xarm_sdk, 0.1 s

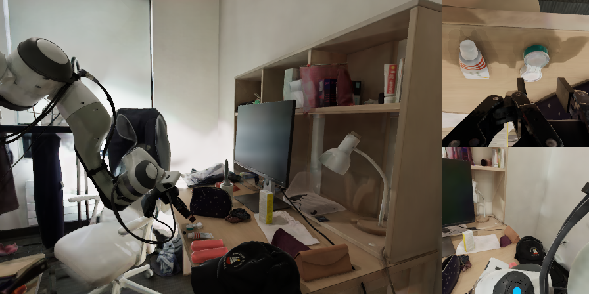R 600 270 48, 61 -9 -79, 15 99 0, 41. Camera 243 -501 432, 54 83 -12, 84 -54 1
arm.set_servo_cartesian([599.7, 270.0, 48.3, 179.7, 37.9, 171.4])
arm.set_gripper_position(390)

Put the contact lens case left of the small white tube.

arm.set_servo_cartesian([595.3, 267.9, 109.2, 180.4, 37.9, 171.7])
